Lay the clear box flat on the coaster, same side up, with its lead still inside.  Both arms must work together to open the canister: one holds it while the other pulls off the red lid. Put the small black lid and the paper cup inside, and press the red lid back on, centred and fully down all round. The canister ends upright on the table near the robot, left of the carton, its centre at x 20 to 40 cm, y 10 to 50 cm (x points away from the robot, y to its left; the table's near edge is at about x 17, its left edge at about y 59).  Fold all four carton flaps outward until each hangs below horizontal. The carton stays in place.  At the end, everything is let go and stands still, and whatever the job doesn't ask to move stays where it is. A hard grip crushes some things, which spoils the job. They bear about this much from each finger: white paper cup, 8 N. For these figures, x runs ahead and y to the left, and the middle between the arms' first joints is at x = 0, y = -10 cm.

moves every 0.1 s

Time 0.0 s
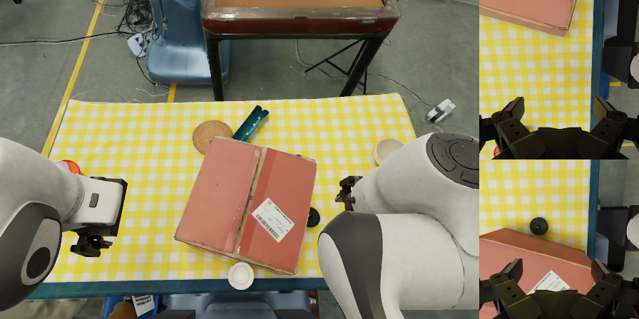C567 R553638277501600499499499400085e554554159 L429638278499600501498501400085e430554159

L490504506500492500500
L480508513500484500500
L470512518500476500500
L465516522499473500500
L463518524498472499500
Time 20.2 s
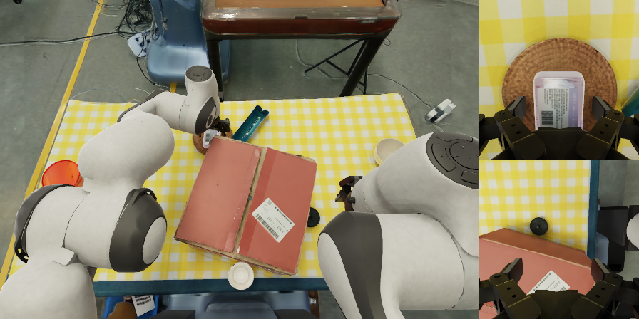C567 R553638277501600499499499400085e554554159 L470711372500600500600500497081e442596269

hold
hold
hold
hold
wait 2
L500486501
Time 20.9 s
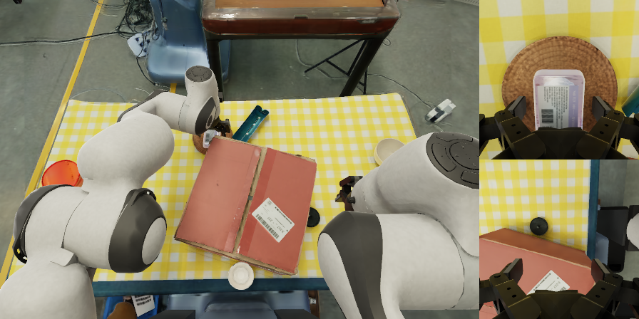C567 R553638277501600499499499400085e554554159 L470711372500600500600500497081e442595268

L500472501
L500459500
L499452498
L499450496
L500451494
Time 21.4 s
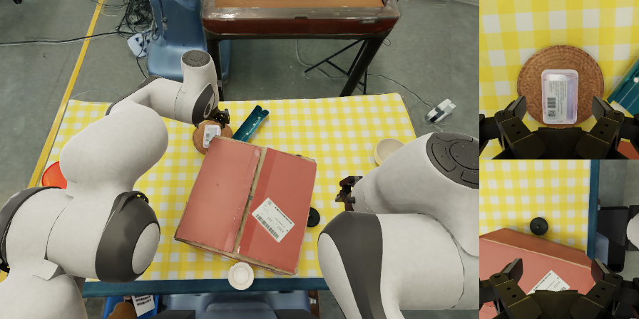C567 R553638277501600499499499400085e554554159 L469698374499600502600501497081e442589266

L498454492
L496457491497500499500
L488460487498499496460
L482462485499498493460
L472469480500497488460
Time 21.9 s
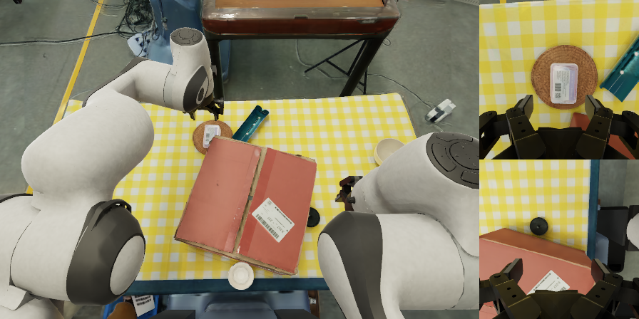C567 R553638277501600499499499400085e554554159 L466680372500600503600500499057e439579259

L465474475502497485474
L465480475503498484489
L465485473503498484500
L466487472504498484500
L467487472505498484500
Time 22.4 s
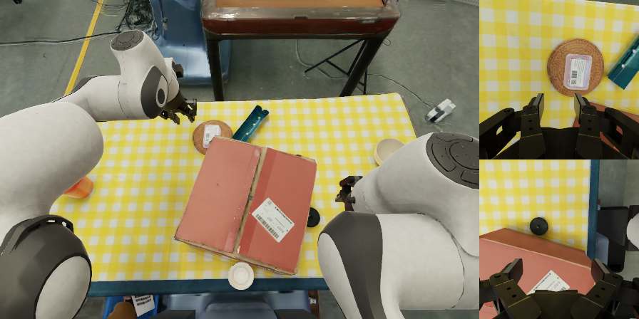C567 R553638277501600499499499400085e554554159 L451673364516598507598484506038e430567250

L476490478504499487500
L475489478504499487500
L475487480505499486500
L471486480506498485500
L476488484505499488500
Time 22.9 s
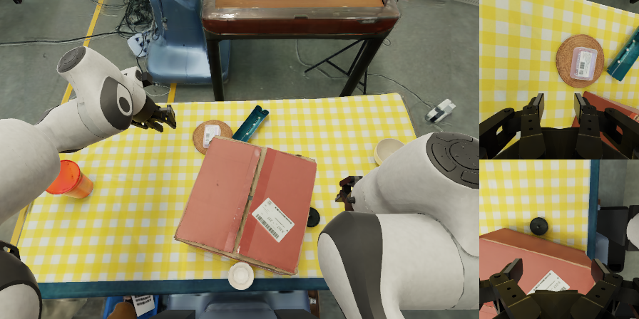C567 R553638277501600499499499400085e554554159 L438670356530595512594469510038e423560241

L473487483506499488500
L473485484506499487500
L470484483507498486500
L476486486506499488500
L475485484506499488500
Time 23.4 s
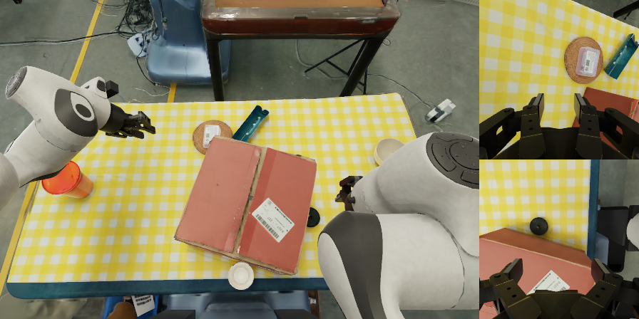C567 R553638277501600499499499400085e554554159 L426667350540590519590458514038e419556234

L475484484506499487500
L472482482507499485500
L477484486506500488500
L474485486507499488500
L472485486507498487500
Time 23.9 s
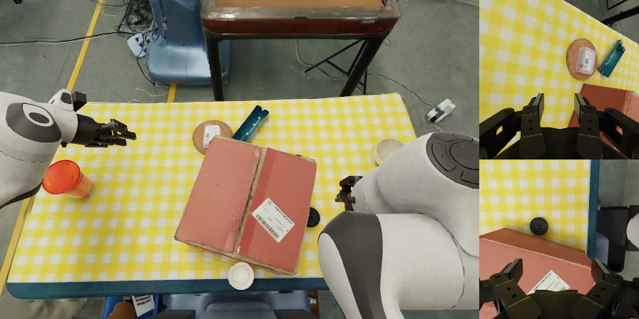C567 R553638277501600499499499400085e554554159 L414664342550583525582446516038e416554228

L469485485508498485500
L474487488507499488500
L472487488508499488500
L471488489509498487500
L468488487510498485500
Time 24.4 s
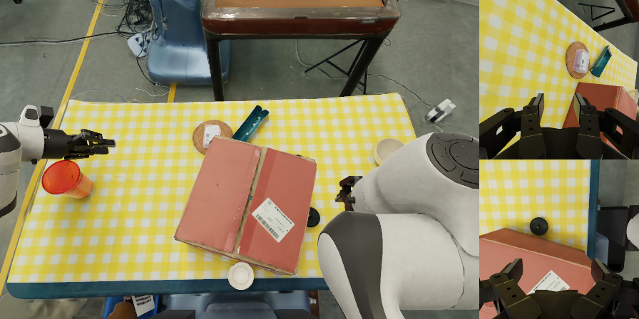C567 R553638277501600499499499400085e554554159 L401662334560573532572433518038e412553225

L473489491509498488500
L470491491509498488500
L469493492509497487500
L465495491510497485500
L470497495509498488500
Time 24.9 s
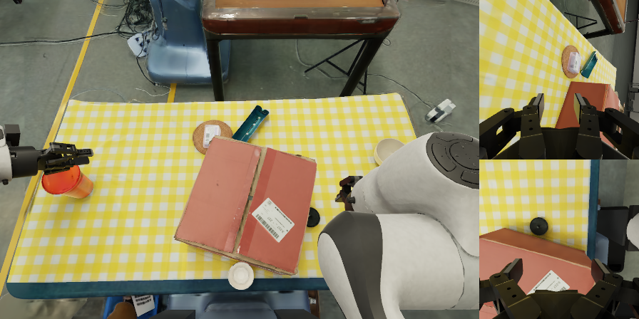C567 R553638277501600499499499400085e554554159 L390660327567563538561423519038e408553223

L467501496510498488500
L465503498510497487500
L460503497511497485500
L465502502510498488500
L461503501511497488500
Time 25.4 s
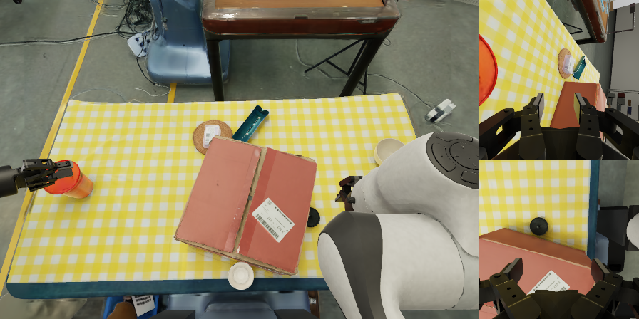C567 R553638277501600499499499400085e554554159 L377662317573551546548414519038e400556223

L459502502511497488500
L455502499512496486500
L461502502511497489500
L458503500512497489500
L456503499512497488500
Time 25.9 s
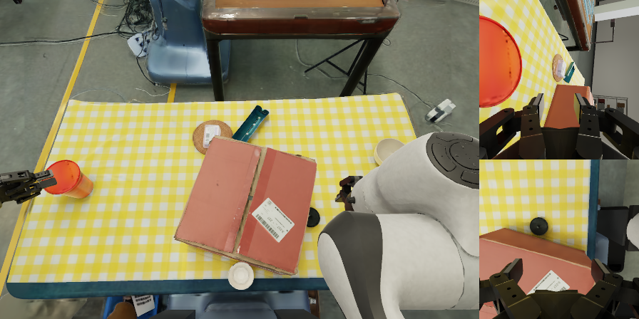C567 R553638277501600499499499400085e554554159 L366663312576539552536408517038e391561224

L453503497512496487500
L458503500511497489500
L456505499512496489500
L455504498512496489500
L451504495513495488500
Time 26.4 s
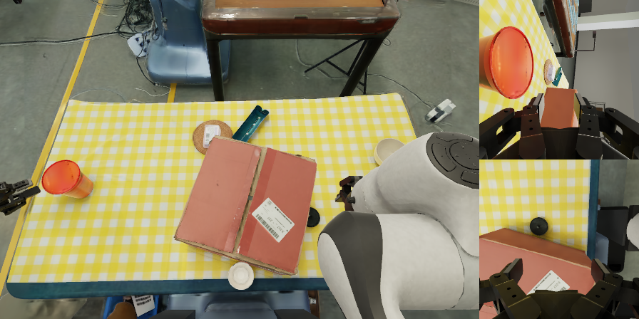C567 R553638277501600499499499400085e554554159 L353665305578524558519403514038e379569224

L457504498512496490500
L455505496512495490500
L453506495512495489500
L459504498511496490500
L463509500510496490500
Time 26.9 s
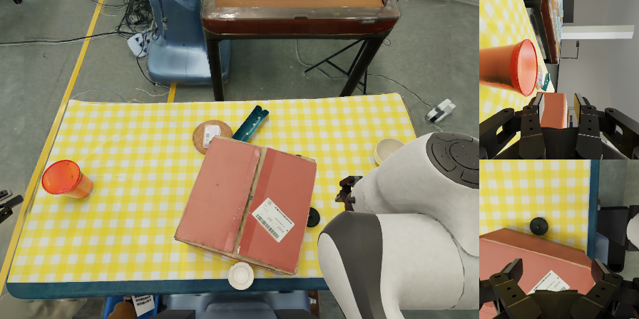C567 R553638277501600499499499400085e554554159 L340668299576510564507401508038e369579222

L468513503509496491500
L479521510508497493500
L488526515507498496500
L495527518507499497500
L498525520507499499500
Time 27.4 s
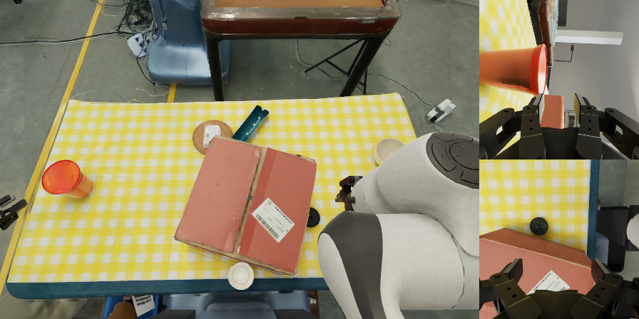C567 R553638277501600499499499400085e554554159 L338676299575504566499400507038e363587223

L497522520508499500500
L495515518508499501500
L493513517508498502500
L492512516507498502500
L493511515507498503500
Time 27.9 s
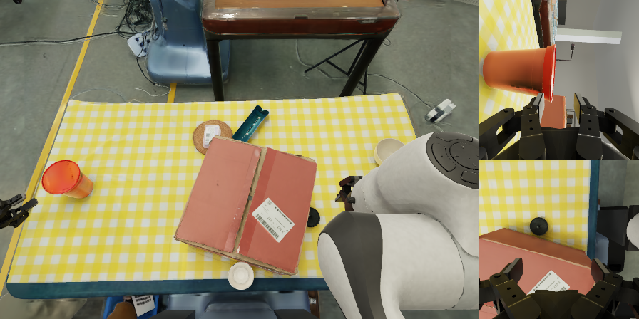C567 R553638277501600499499499400085e554554159 L340682301576502565497400507038e362591225

L493511515507498503500
L494511515508498502500
L494511515508498502500
L494512515508498502500
L492510515508497502500
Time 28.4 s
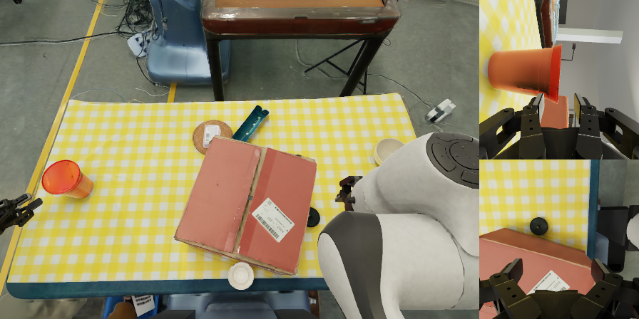C567 R553638277501600499499499400085e554554159 L341685302576503565498400507038e361593226

L491507514508497502500
L490504513507498502500
L490503512507498502500
L490502512507498502500
L492503510506498502500
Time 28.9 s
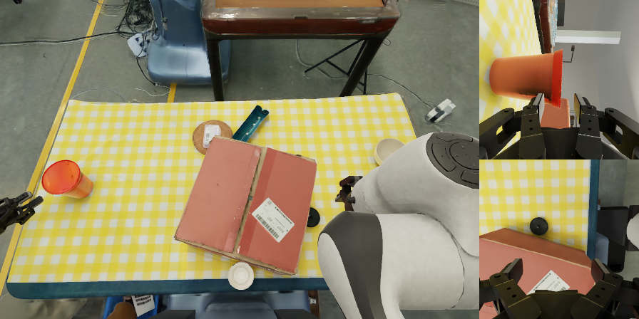C567 R553638277501600499499499400085e554554159 L340686304575502566499400503038e361595226

L495503507505499501500
L497502503
hold
L499497499
L500495498
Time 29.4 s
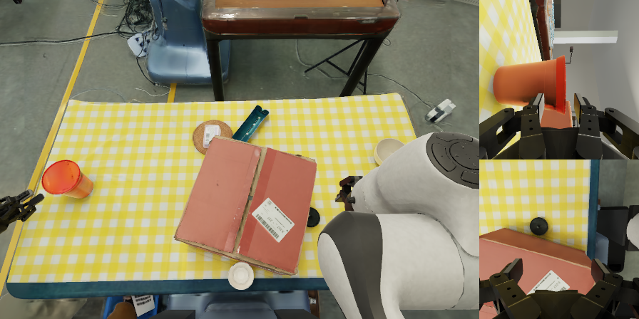C567 R553638277501600499499499400085e554554159 L339687306575500566500400500038e360598227

L500495498
L500496497
L500497498
L501498498
L501498499
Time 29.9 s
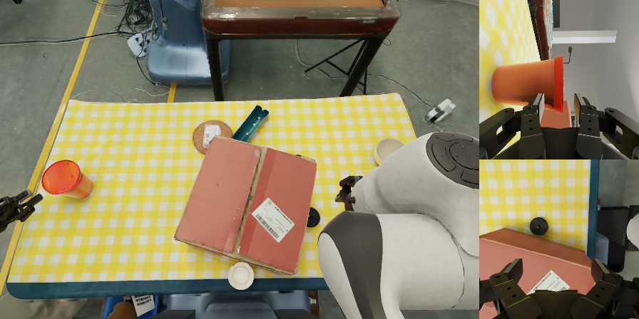C567 R553638277501600499499499400085e554554159 L339687306575499566500400499038e359598227

L502498499
L502498499
L507499503
L511500506
L512500506
L512500507
L511501508
L508502506
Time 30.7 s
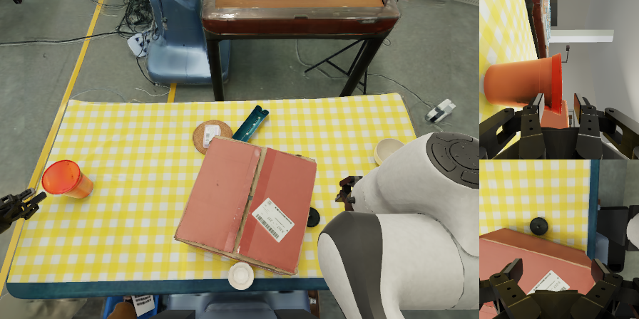C567 R553638277501600499499499400085e554554159 L341686307575497566498400498038e360598227

L508502507498499502500
L508503508498499502500
L507503507498499502500
L508503507498499502500
L509503508498499502500
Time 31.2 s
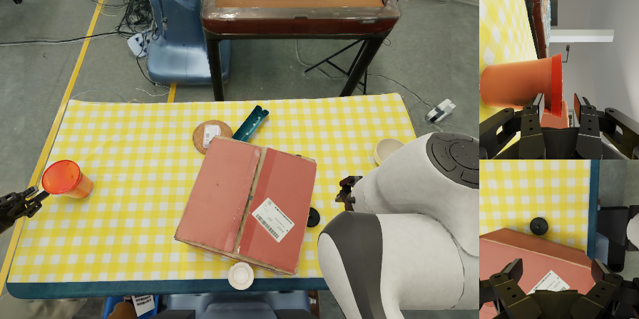C567 R553638277501600499499499400085e554554159 L344686309575497566497400499038e360597228

L508503507498499503500
L506502506498499503500
L504502504499499503500
L503502503
L503503502
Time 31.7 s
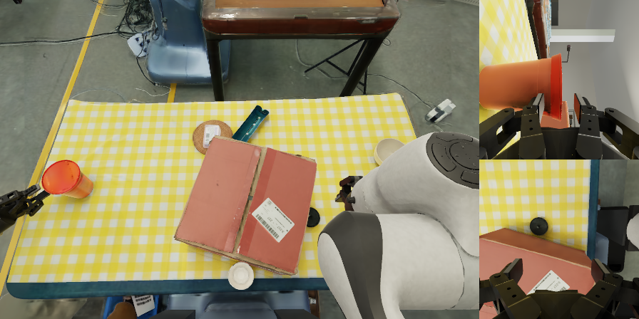C567 R553638277501600499499499400085e554554159 L345686310575498566498400499038e361596228

L503503502499499502462
L503502502499499502462
L502501501499499501464
L501501501499500501479
L500500500500500500484
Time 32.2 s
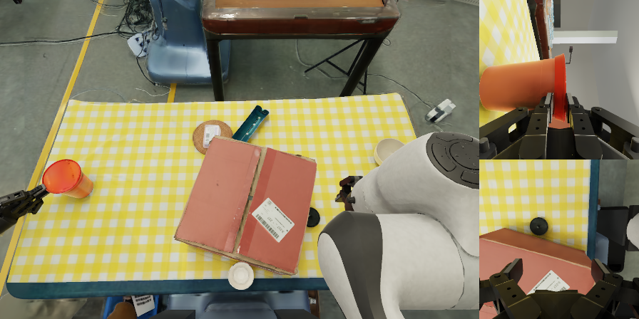C567 R553638277501600499499499400085e554554159 L346687311575500567500400500016e362595229

L499500499500500500484
L499500499500500500484
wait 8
R485501503499497502500 L500493500
R470503506497494505500 L500486500
R456504509496491507500 L500478500
R462503509496492506500 L501479500
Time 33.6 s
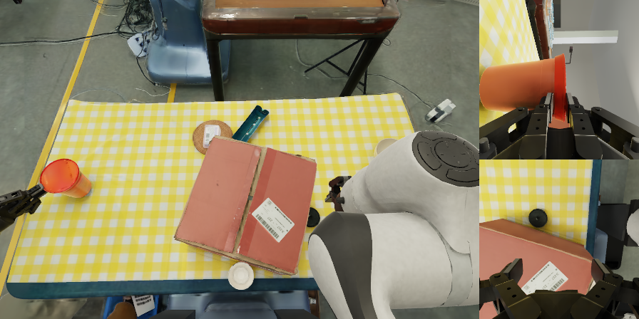C567 R547638277498600498503498400085e555553161 L345684311575500567501400500016e363593229

R460503512496491506500 L504479498
R458503514495491508500 L506480496
R452503515495490509500 L509480494
R462503513496492507500 L507484495
R460503514496491507500 L512488490
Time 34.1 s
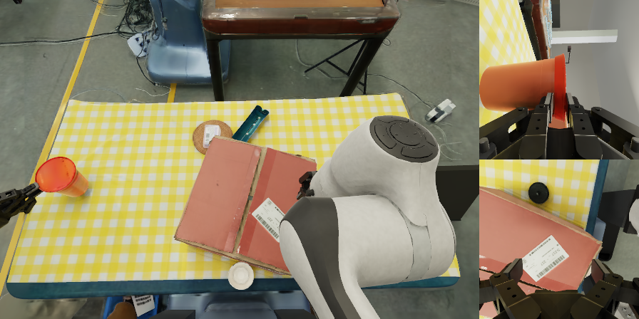C567 R533640280491599493513494401085e557550168 L346679309574500567501400499016e365588227

R457503515495491508500 L516491486499501498490
R451503516495490509500 L520493482
R461503514496492507500 L517494485
R459504514496491507500 L521495481500503500490
R456504515496490508500 L526495476500504500490
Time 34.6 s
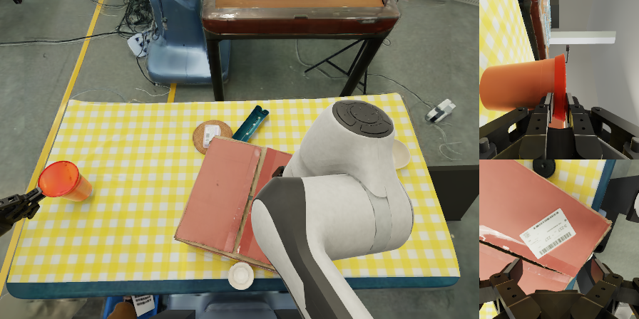C567 R519641282485598487524491403085e557548178 L351678305574499567499400500016e367584226

R450504515496489509500 L531496471499504500490
R460503514497492507500 L526496476499504500490
R458504515496492507500 L527495475499504500490
R456504515496491508500 L528495473499504501490
R450504516496490509500 L531495470499504501490
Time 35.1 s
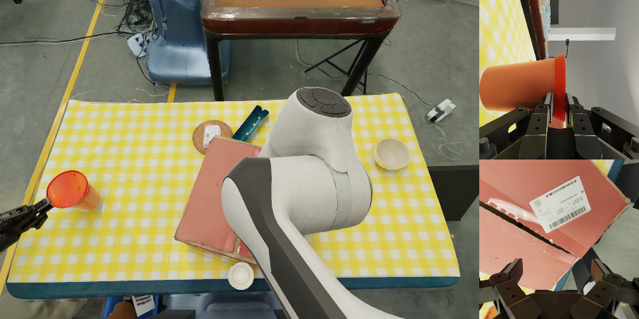C567 R505642285479596481535489407085e555546188 L360678297575499566499400500016e369579224

R460503514496492507500 L525496476499504501490
R458504514496492507500 L526496475499504501490
R455504514496491508500 L528496474499504501490
R449503514495490510500 L531497471500505501490
R459503512496492508500 L525497477499504501490
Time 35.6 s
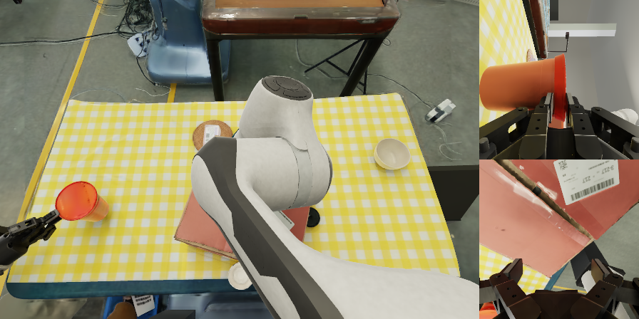C567 R491643288474593475544488411085e551546199 L369677288577499564499400499016e372575222

R458503512495491508500 L525497476499504501490
R455503512495490508500 L527497474499504501490
R449503513494489509500 L530498471499504502490
R459502511495492507500 L524498477499504502490
R457503512495491508500 L523498477499504502490
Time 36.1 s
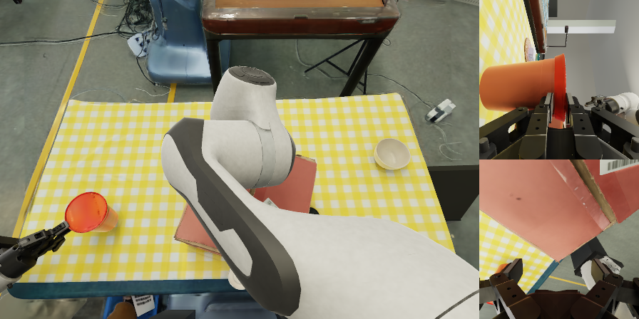C567 R477645291471590468554488417085e546547210 L378677281577498563498400499016e375571220

R455503512494491509500 L523499477499504502490
R450502512494489510500 L524499475499504502490
R459502511495492508500 L519500480499504502490
R457503511495491508500 L515503484499504502490
R454503512495491508500 L512506487498504502490
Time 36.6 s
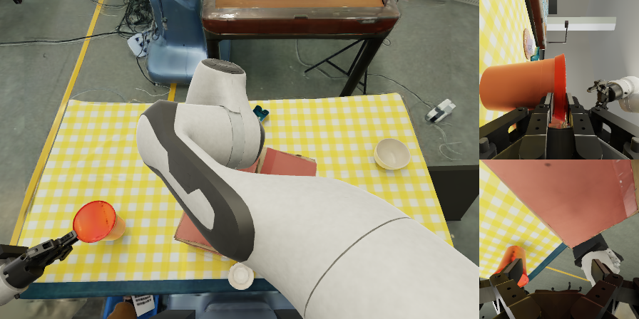C567 R463646293468586461563489423085e540550220 L385677275578498562498400499016e377569219

R449502512494489509500 L510509487498504502490
R458502510495492508500 L508507489499503502490
R456503511495491509500 L505510491499503501490
R455503512494491509500 L504514493499503501490
R449502513494490510500 L502518494499504501490
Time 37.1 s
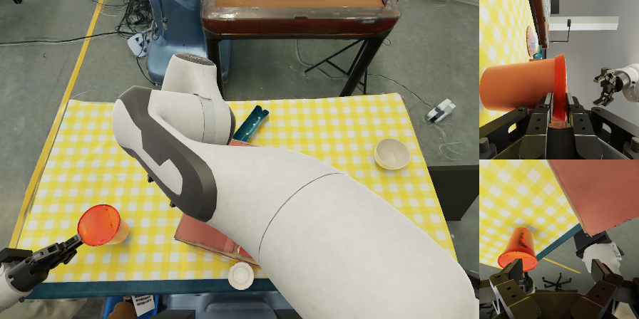C567 R449647296466582453572490431085e534556231 L387680273578500562499400500016e377569219

R458501511495492508500 L502517495500504501490
R456503512495491509500 L502518495500504500490
R454505511494490510500 L501518496500504500490
R449506512494489511500 L500518497500504499490
R459505510495491509500 L499516498500504499490
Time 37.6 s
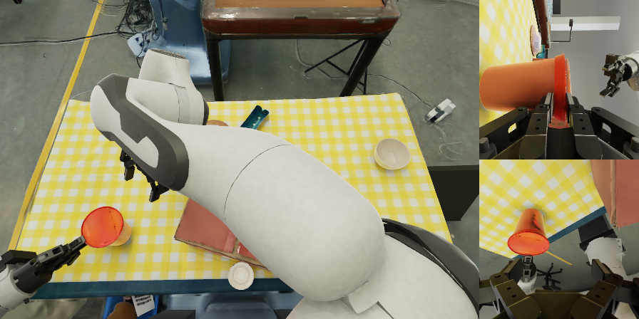C567 R435649298465577446579493439085e527565242 L388683272578500563500400500016e375570219

R458510510494491509500 L498515498500504500490
R457514509493489510500 L498515499500504500490
R455516508493488512500 L498515499500504500490
R455524507494490510500 L498513499500504500490
R456531506495493509500 L498511499500504500490
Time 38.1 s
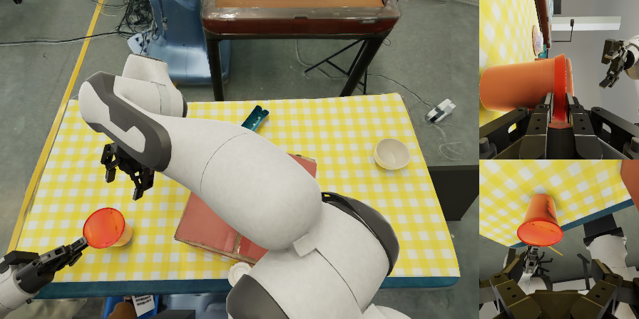C567 R421656299466570437586497450085e519579252 L388685272578500563500400500016e374572220

R465528505497495506500 L498510500500504499490
R470531502498497505500 L498509500500504499490
R474533501499498504500 L498509500500504499490
R480527501500499503500 L499508500500504499490
R482532500500499503500 L499505500
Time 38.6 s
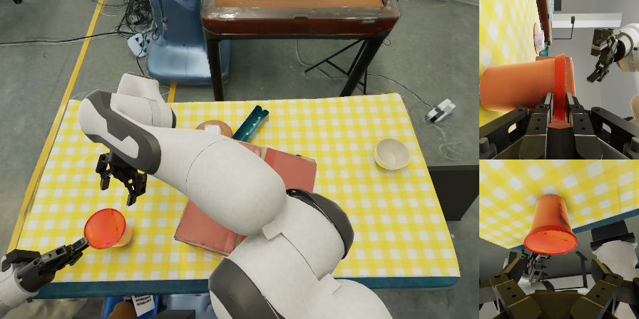C567 R413668298466567434588497452085e513590256 L388687272580500560500400500016e373574221

R484537498500499503500 L499503499
R487533499501499503500 L499502498
R488537498 L499502498
R488540497 L500502498
R490534497 L500501498
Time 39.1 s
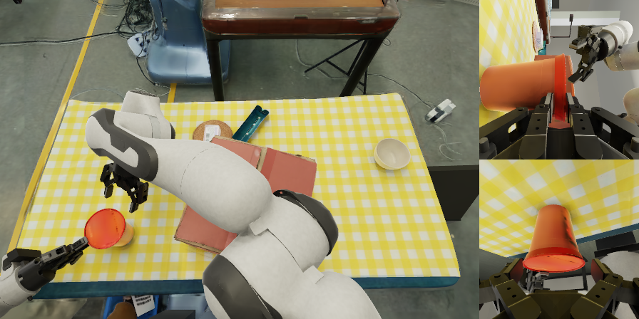C567 R410682296466567434588498453085e510596258 L388687272580499560499400499016e372575221

R490537495
R491536495
R492534495
R494525497
R494521498
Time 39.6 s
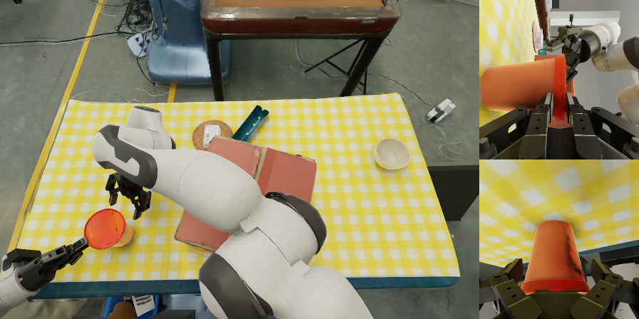C567 R408694293466567434588498453085e508602259 L388687272580499560499400499016e372575221

R494518499
R494517499
R494516499
R494515499
R495514499
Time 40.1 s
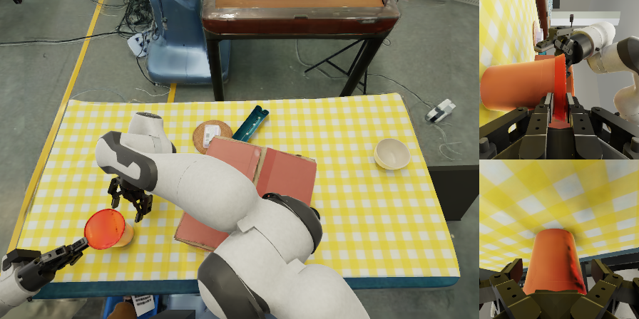C567 R408699292466567434588498453085e507604259 L388687272580499560499400500016e372575221

R495513500
R495513500
R495512500
R495509501
R495506501
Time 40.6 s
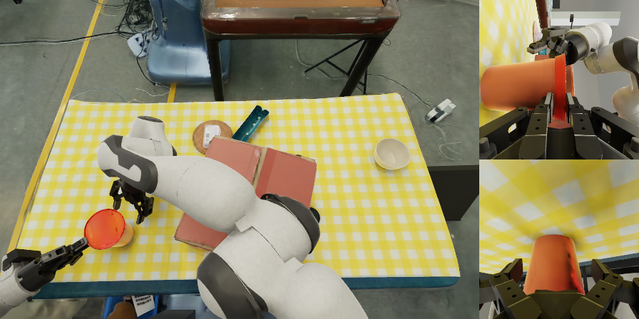C567 R408702291466567434588498453085e507605259 L388687272580499560499400500016e372575221

R495504502
R495503502
R495503502
R496503502
R497503502
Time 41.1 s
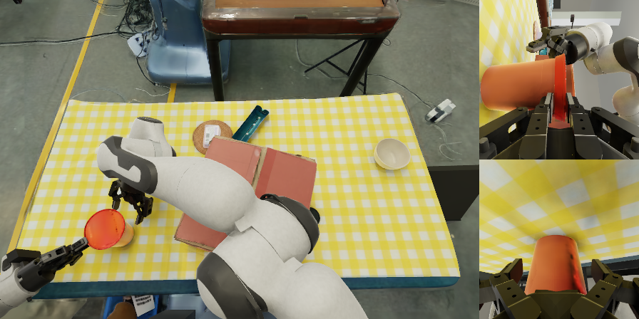C567 R407702291465567434588499453085e507606259 L388687272580500560499400500016e372575221

R499502502
R499501502
hold
hold
hold
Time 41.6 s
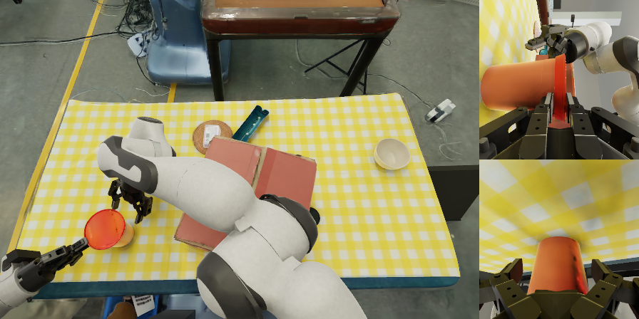C567 R406703292465567435588500453085e506607259 L388687271580500560499400500016e372574221

hold
hold
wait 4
R499503494
R496507490
R494511486
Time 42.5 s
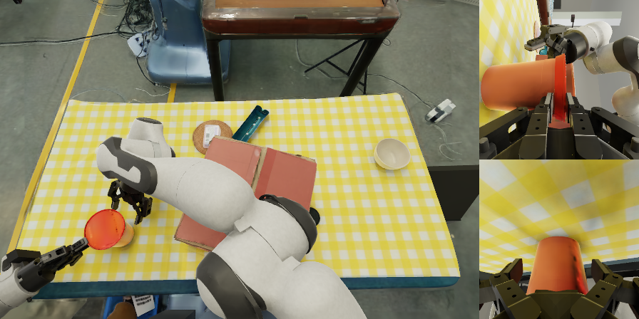C567 R406703291465567434588500453085e506607259 L388687271580500560499400500016e372574221

R493515484
R492517484
R493516485
R495512489
R497509491
